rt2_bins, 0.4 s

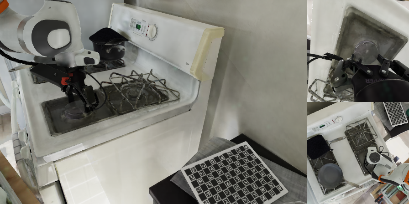R 363 112 2, -1 -1 -100, -10 99 -1, 88. Camera 70 -466 410, 66 53 -53, 65 -76 4

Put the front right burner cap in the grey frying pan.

0 127 128 128 128 128 128 0
